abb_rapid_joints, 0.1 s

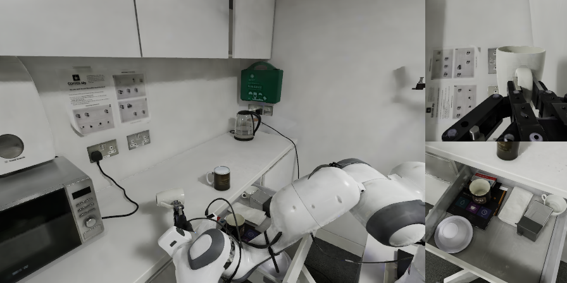R joints 50 56 -11 -72 -95 105 45, 749 371 112, 85 -52 7, 10 3 -99, 17. Camera 225 763 612, 61 -71 -36, -76 -65 -2
MoveAbsJ [50.0,55.8,-10.9,-71.9,-95.4,105.0,44.6], vmax, fine, tool0;
g_MoveTo 16.8;

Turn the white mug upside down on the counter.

MoveAbsJ [47.7,52.4,-9.6,-75.4,-95.7,111.6,83.5], vmax, fine, tool0;
g_MoveTo 0.0;
